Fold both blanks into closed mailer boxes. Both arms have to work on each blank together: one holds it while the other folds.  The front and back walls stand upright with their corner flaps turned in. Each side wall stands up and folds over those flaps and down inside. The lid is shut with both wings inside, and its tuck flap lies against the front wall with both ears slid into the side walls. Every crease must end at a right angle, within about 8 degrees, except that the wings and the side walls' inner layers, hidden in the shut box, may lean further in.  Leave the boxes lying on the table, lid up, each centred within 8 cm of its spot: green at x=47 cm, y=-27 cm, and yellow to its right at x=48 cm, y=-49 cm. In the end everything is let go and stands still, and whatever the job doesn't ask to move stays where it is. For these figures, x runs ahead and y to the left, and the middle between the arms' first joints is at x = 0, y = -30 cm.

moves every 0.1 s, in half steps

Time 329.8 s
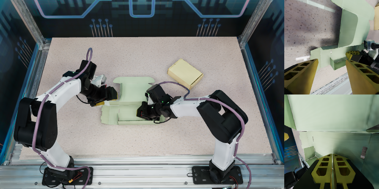C560 R497737359437576515577564500000 L462721373549587511587451505064

R511512494494500494500 L471506538494514480494
R510512493496500493500 L483504543496514479494
R510512490496500493500 L495500531496512482494
R510512490494500494500 L512512523496510487494
R511512494494500494500 L527518510496508493494
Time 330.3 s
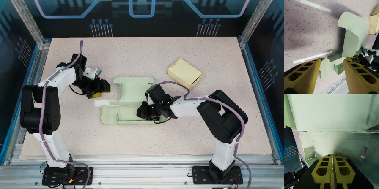C560 R497737359437576515577564500000 L457724383556583508583444503053

R511512494496500493500 L530518504496506493494
R510512493496500493500 L528524500497506494494
R508512491496500493500 L532524495499504496494
R510512493494500494500 L534526497501504496494
R513512493494500494500 L531526497500502497494
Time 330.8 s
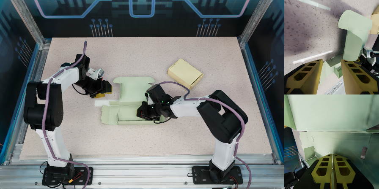C560 R497737359437576515577564500000 L459727384556582506582443502043

R511512494496500493500 L527530493499502496494
R510512490496500493500 L521534487494500497494
R510512490494500494500 L521534481494500497494
R510512493496500493500 L522532477494500497494
R511512494494500494500 L522530477494502497494
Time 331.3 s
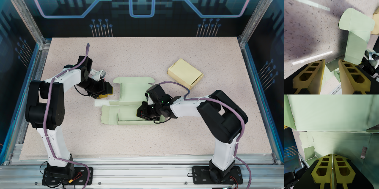C560 R497737359437576515577564500000 L462730384557582507582443501030

R510512493494500494500 L520524480496502499494
R510512493496500493500 L515520484497500497494
R508512491496500493500 L514518483496500499494
R510512493496500493500 L513518481494500497494
R511512494494500494500 L514516483496500499494
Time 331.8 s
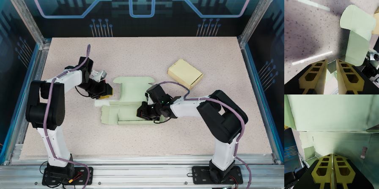C560 R497737359437576515577564500000 L462731384557582507582443501019

R511512494494500494500 L514514483496502499494
R510512493496500493500 L513512484496502499494
R510512490496500493500 L507506493497500497494
R508512491494500494500 L503504497499500499495
R511512494494500494500 L501502499499500499495
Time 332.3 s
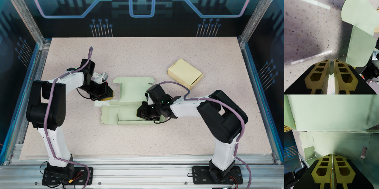C560 R497737359437576515577564500000 L464732382557582505582443502008

R511512494496500493500 L500500500499500499495
R510512493496500493500 L500500500499500499495
R510512490496500493500
R510512493496500496500
R511512494494500494500
R511512494496500493500
R510512490496500493500 L501498487
R508512491494500494500 L504496473
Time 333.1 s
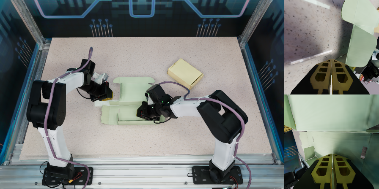C560 R497737359437576515577564500000 L464733381558581504581442503000

R510512493494500494500 L505496466
R511512494494500494500 L508484469
R510512493496500493500 L511468469511500500500
R508512491496500493500 L511464469514500500500
R508512491496500493500 L508468472513500498500
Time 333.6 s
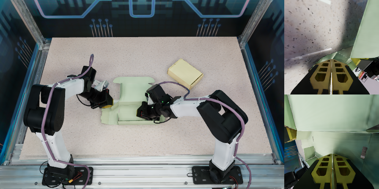C560 R497737359437576515577564500000 L465735373558582501582442505000

R511512494496500493500 L510474479511500500500
R511512494494500494500 L510480484510500501500
R511512494494500494500 L511480483510500501500
R510512493494500494500 L508480491510500501500
R510512490496500493500 L507480496510500501500
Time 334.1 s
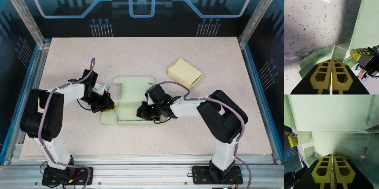C560 R497737359437576515577564500000 L467734367558581501581442505000

R510512490496500493500 L508480497510500501500
R510512493494500494500 L510482493510500501500
R511512494494500494500 L510482493510500501500
R510512493494500494500 L508480497511500503500
R510512490496500493500 L506480503511498503500
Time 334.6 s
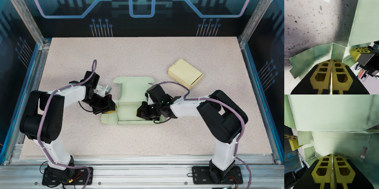C560 R497737359437576515577564500000 L469734365558581500581442505000

R510512490496500493500 L504482504511498503500
R510512493494500494500 L500482506511498503500
R511512494494500494500 L499484507511500503500
R510512493496500493500 L499484507511500503500
R510512490496500493500 L499484507511500503500
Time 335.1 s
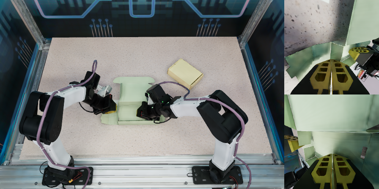C560 R497737359437576515577564500000 L469733365559581502581441504000

R511512491496500493500 L499486507510500504500
R511512494494500494500 L497492506507500504500
R511512494496500493500 L496500504
R510512493496500493500 L496504501
R508512491494500494500
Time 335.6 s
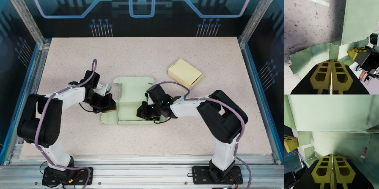C560 R497737359437576515577564500000 L469731366558582505582442502000

R510512493494500494500
R510512493496500493500
R510512493496500493500
R510512493496500493500
R511512494494500494500
R511512494494500494500 L501500499
R510512493496500493500 L503500500
R508512491496500493500 L504500499
R510512490494500494500 L506500500
R511512494494500494500 L483482492501498501510
R511512494496500493500 L459464485503498503510
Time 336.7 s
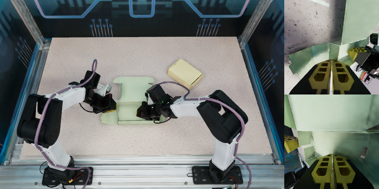C560 R497737359437576515577564500000 L469731366557582505582443502002

R510512493496500493500 L442444477503496503530
R510512490494500494500 L432434472503496503523
R510512493494500494500 L442458471497500503535
R511512491496500493500 L456484471493504504523
R511512491496500493500 L470500476490506502512
